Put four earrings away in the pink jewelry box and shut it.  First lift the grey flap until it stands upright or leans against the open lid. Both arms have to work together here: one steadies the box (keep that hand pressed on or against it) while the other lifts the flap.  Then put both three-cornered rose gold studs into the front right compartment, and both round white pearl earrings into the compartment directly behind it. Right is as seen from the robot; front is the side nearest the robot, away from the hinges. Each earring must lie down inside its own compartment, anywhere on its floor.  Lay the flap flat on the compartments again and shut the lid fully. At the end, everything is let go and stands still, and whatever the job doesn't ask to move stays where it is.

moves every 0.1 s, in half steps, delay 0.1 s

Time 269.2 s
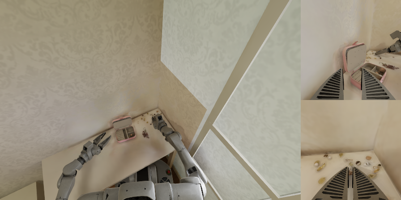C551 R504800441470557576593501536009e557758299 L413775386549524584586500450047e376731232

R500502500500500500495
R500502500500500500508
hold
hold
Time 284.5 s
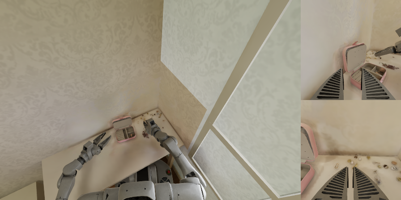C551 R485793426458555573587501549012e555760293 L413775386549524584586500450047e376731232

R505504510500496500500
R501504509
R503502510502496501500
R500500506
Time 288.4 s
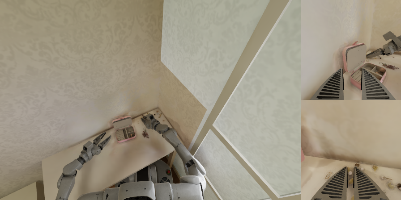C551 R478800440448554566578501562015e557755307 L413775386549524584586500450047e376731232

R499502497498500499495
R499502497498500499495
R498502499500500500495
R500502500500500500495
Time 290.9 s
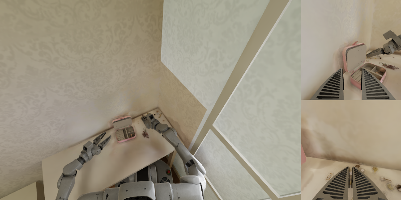C551 R478799439447554565578501562006e556755306 L413775386549524584586500450047e376731232

hold
R502480479500508500500
R501462458500514500500
R483474433499518502500
R477486425499524502500
R473494432497520501500
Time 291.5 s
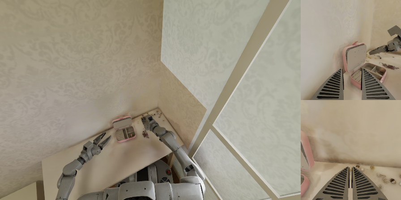C551 R478791431458553574587499550006e551759298 L413775386549524584586500450047e376731232

R472492434497520501500
R472486434499524502500
R468490434499522502500
R456494447499516502500
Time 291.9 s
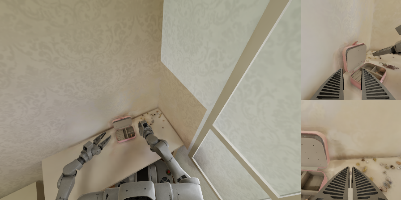C551 R474788419470553579594500535006e539762285 L413775386549524584586500450047e376731232

R443496452499512502500
R446494462499510502500
R440498479497504501500
R435502490
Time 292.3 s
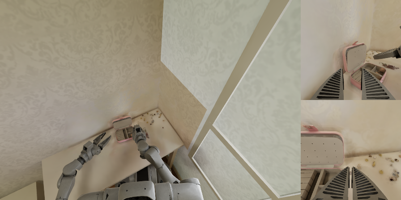C551 R462788411475554580596501529006e528762279 L413775386549524584586500450047e376731232

R441500499500496500500
R467498502
R479506505500500500500
R476516506
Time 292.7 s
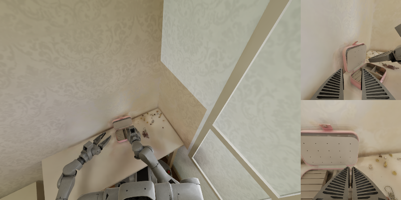C551 R454789410474555579595501531006e523761280 L413775386549524584586500450047e376731232

R478518507498498499500
R485512505
R490510505
R492512503
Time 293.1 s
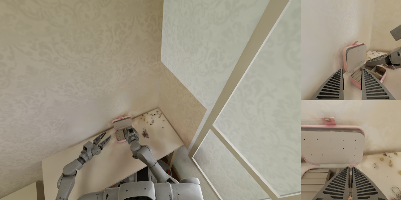C551 R451793411474556578595501532006e522760281 L413775386549524584586500450047e376731232

R496510505498500499500
R498508506
R499508504
R499510504
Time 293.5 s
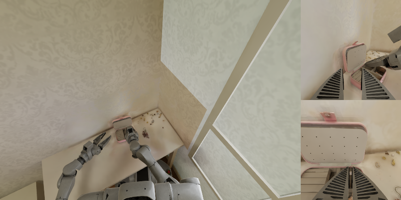C551 R451795412474557578595500532006e521760282 L413775386549524584586500450047e376731232

R499510504
R499504504500500500514
R499500502500500500508
hold
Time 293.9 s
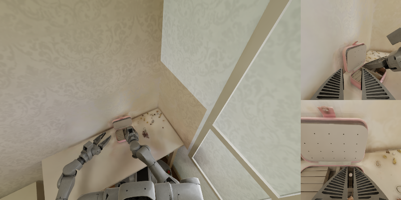C551 R451796412474557578595501532015e521760282 L413775386549524584586500450047e376731232

hold
hold
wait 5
R505470493504502501500
R508438484509504504500
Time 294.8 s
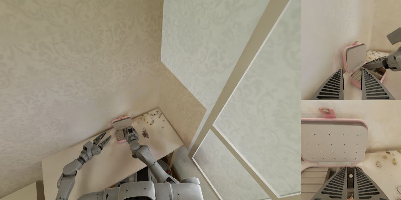C551 R451794412474557578595501531015e523760282 L413775386549524584586500450047e376731232

R535450488509496504500
R559478493504488501500
R574492496503488499500
R567496504503488499500
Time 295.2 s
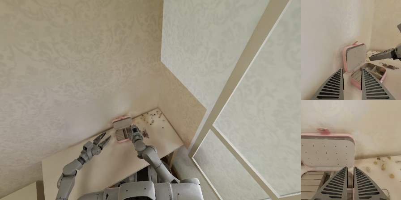C551 R461785411469552580593501536015e532762280 L413775386549524584586500450047e376731232

R568502513502488501500
R568502518504488501500
R543500510503492499500
R540502520503494499500
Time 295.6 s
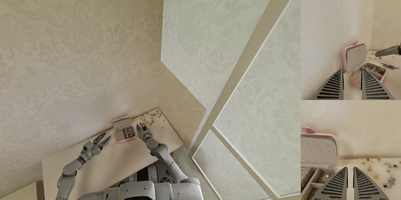C551 R474786415464551578591500542015e546763282 L413775386549524584586500450047e376731232

R545500532503494503500
R560498545506494502500
R537500527
R537502531504496501500
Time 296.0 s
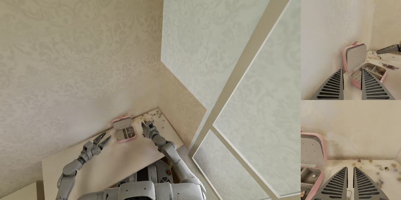C551 R484786421460549578589500546015e555762285 L413775386549524584586500450047e376731232

R541504539503494503500
R547504544504496501500
R531502531
R510510525
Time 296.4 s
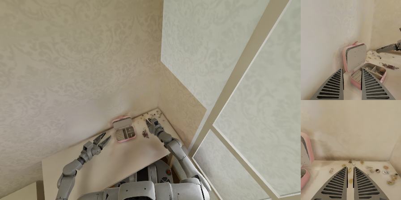C551 R492788429457547577588500548015e560760288 L413775386549524584586500450047e376731232

R496518522
R490518520
R491512518
R491508513
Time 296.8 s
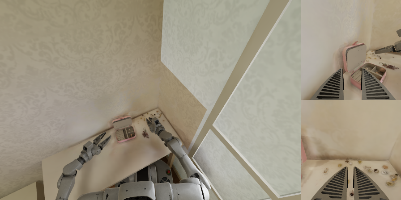C551 R491792432457547577588500548015e560760290 L413775386549524584586500450047e376731232

R491506512500498500500
R492504510
R495502509
R493504508
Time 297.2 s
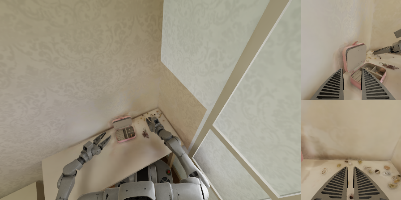C551 R491794434457548577587500549015e559759292 L413775386549524584586500450047e376731232

R493504508
R493502506
R494498504
R495496502
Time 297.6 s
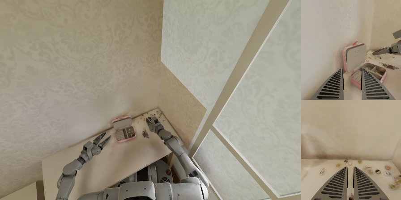C551 R490795435457548577587501549015e559759293 L413775386549524584586500450047e376731232

R496496500
R496498500
R496498500
hold
hold
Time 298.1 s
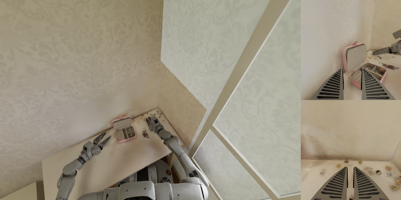C551 R490794435457547577587501549015e558759294 L413775386549524584586500450047e376731232

hold
R488504519
R477508536
R481502531
R485500528
R485504527
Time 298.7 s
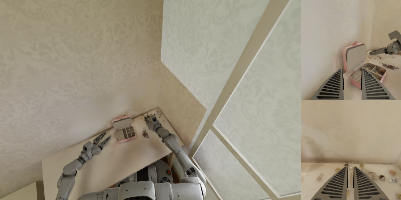C551 R486796441457547577587500549015e555759298 L413775386549524584586500450047e376731232

R486502525
R488502521
R490506515
R494506510
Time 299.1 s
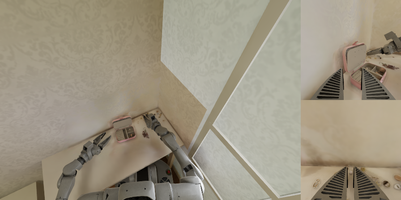C551 R484798445457547577587500549015e552758301 L413775386549524584586500450047e376731232

R495506507
R495508507
R496506505
R499504504
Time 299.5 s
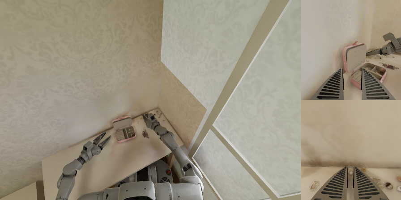C551 R483799446457547577587500549015e551758302 L413775386549524584586500450047e376731232

R499504504
R499506502
R499506502
hold
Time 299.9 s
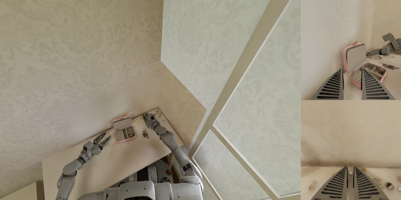C551 R483800447457547577587500549014e551758303 L413775386549524584586500450047e376731232

hold
R501502498500500500495
R501502498500500500495
R500502500500500500495
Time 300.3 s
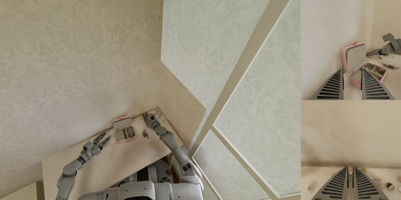C551 R483800447457547577587500549010e551758303 L413775386549524584586500450047e376731232

R501502498500500500495
R501500498500500500495
R500500500500500500495
R500500500498500499495
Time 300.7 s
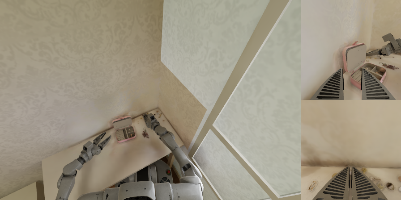C551 R483800447457547577587500549004e551758303 L413775386549524584586500450047e376731232

R502500501498500499495
R502500501500500500508
hold
hold
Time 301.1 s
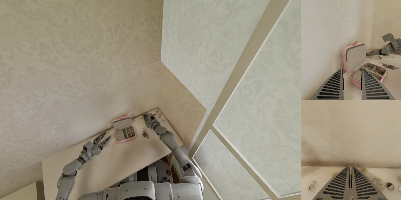C551 R483800447457547577587500549005e551758303 L413775386549524584586500450047e376731232

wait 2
R500498500
R500496500
R500492500
R498490499
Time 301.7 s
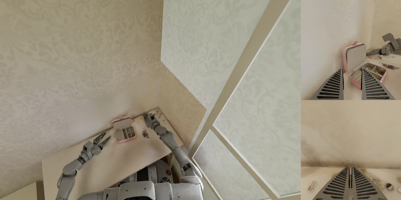C551 R483799447456547577587500549005e551758303 L413775386549524584586500450047e376731232

R501494498
hold
hold
hold
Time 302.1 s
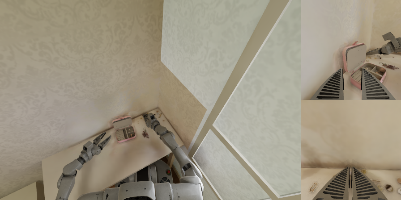C551 R483798447457547577587500549005e551758302 L413775386549524584586500450047e376731232

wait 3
R498482478498504499500
R496464454498506499500
R480468435497508501500
R473484430496512500500
R468488428494512500500
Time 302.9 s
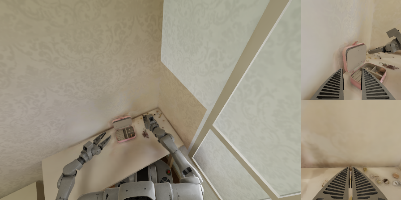C551 R481792435464549579591500541005e549760295 L413775386549524584586500450047e376731232

R477492453496506500500
R476492452497506501500
R474488441496512499500
R465486429496512499500
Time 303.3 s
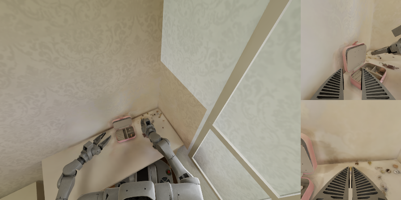C551 R478790426469551580594501535005e543762288 L413775386549524584586500450047e376731232

R479490455498508499500
R473494459497506501500
R463492451498506499500
R455490444496506499500
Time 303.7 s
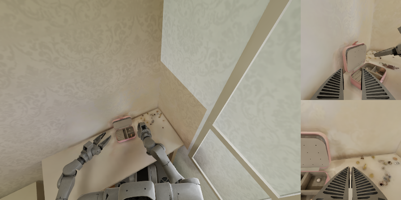C551 R472788416474552581595501530005e535763281 L413775386549524584586500450047e376731232

R448494456
R436498467497498501500
R441502475
R454506486498498499500
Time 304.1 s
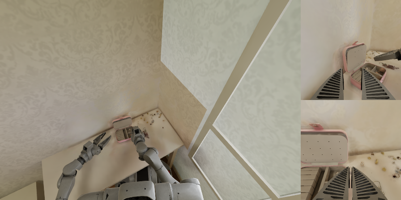C551 R461788408474555580595501530005e527762276 L413775386549524584586500450047e376731232

R461508496
R468506500500498500500
R471504502
R481498504
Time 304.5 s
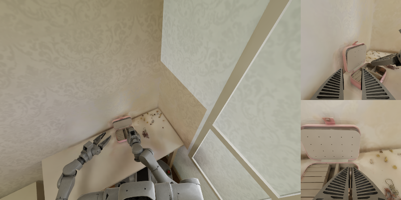C551 R454791406473556578595501532005e524761277 L413775386549524584586500450047e376731232

R491502507501500498500
R496506509
R497506507
R495504507500500500500
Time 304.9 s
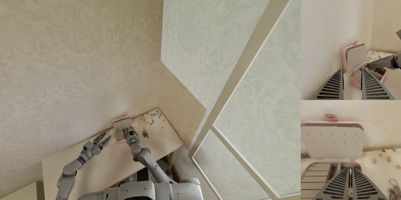C551 R453793406474557578595501531005e523761277 L413775386549524584586500450047e376731232

R495504507
R495504507
R496504509500500500500
R499500508
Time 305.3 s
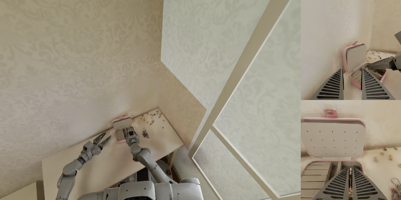C551 R453795407474558577595500532005e523761278 L413775386549524584586500450047e376731232

R500496506500500500514
R499496504500500500509
R497496503
R497498503
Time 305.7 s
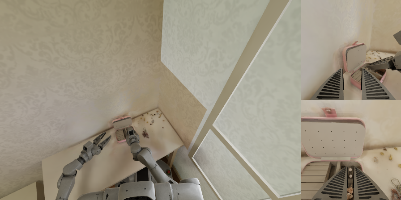C551 R453795407474558577595501531014e523761278 L413775386549524584586500450047e376731232

R497498503
R497496501
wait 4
R502480494504502501500 L504508529501506496500
R502460488507502503500 L508518557502512494500
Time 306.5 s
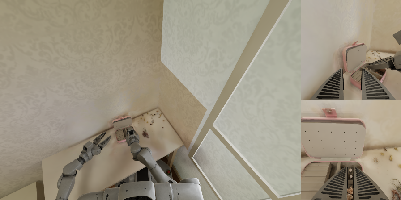C551 R452793407474557578595501531014e523761277 L414777387551525583585498448047e375732235

R505466487507502503500 L502504561504512495500
R515470472508502501512 L498498566507512494500
R522464455512504502512 L502506572505514491500
R520472459509502504508 L498498566505510493500
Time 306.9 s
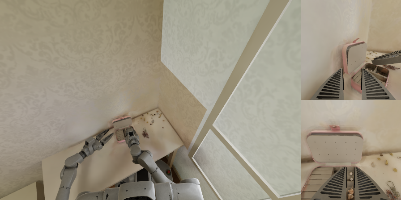C551 R454784402474550582595501530023e526761271 L417782399560521577579494439047e374737250

R522478453509502504519 L504488551506506496500
R525474447512502502518e537498431 L515492538505504498500
R525480447510502502510e536494430 L518496531
R514494465 L512496520
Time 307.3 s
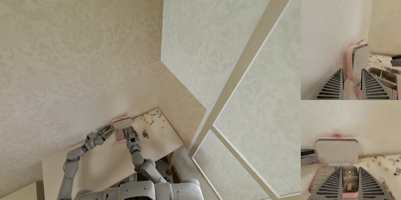C551 R458778392474543586596500529041e533762260 L419781407563518576577494437047e375739261

R511496472504500501518 L510498512
R512488475506502502518 L512502509
R515490473506502502510 L512502507
R512492479 L510500506
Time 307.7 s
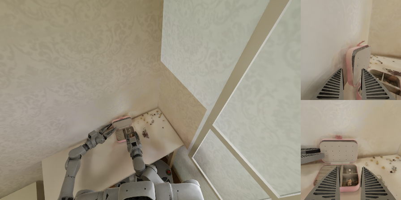C551 R460776388473539588596501529058e537761255 L421781408563517576577495437047e375740262

R509496482503500499500e509492471 L509500505
R508496486504500500500e506492472 L509502505
R504498484 L507502503
R505498487 L506502502
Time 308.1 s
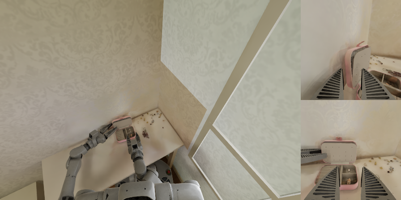C551 R461774385473537589596500529058e539760250 L422781409563517576577495437047e375740263

R504496489502502501500 L507502503
R506498490 L507502503
R506500490 L505502504
R505500493 L504502501
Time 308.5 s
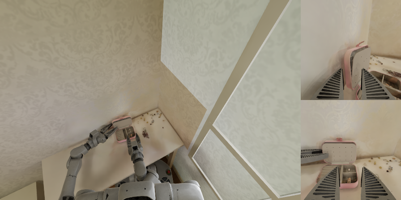C551 R461773384473537589596501528058e540759249 L423781410563517576577495437047e376741263

hold
hold
hold
hold
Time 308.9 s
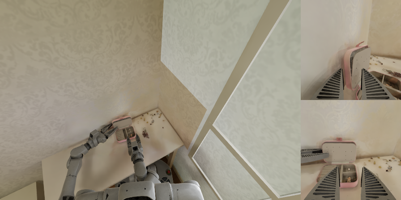C551 R462774383474537589596500528058e541759248 L423781410563517576577495437047e375740263

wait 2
L503498497506506513500
L505496491514510525500
L506488490520512531500
L507490488520512531500
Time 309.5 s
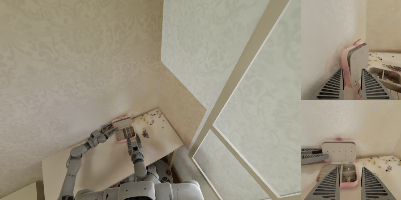C551 R462774383474537589596500528058e541759248 L424781408564522574573514433047e374739263

L508492486520512531500
L508492484520514531500
L511494483520514531493
L511494483520514531493
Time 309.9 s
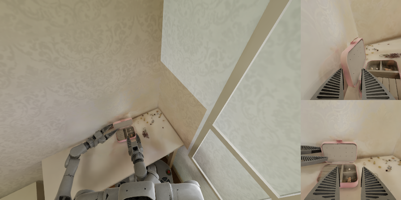C551 R462774383474537589596500528058e541759248 L425780406565526572562536431044e372736263

L512496481519514529494
L509498482519514529500
L508500479517514528500
L508500479517512528500
